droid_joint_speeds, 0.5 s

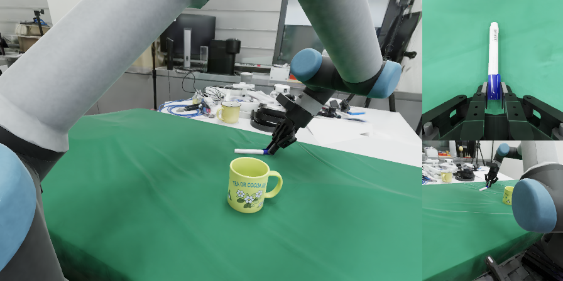R joints -208 -41 72 -96 -73 -147, 673 -128 27, -20 45 -87, 91 42 0, 16. Camera -22 -206 352, 83 36 -42, 41 -91 4

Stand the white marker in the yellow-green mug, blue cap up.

[0.00, -0.05, -0.03, 0.08, 0.00, 0.00, 1.00]
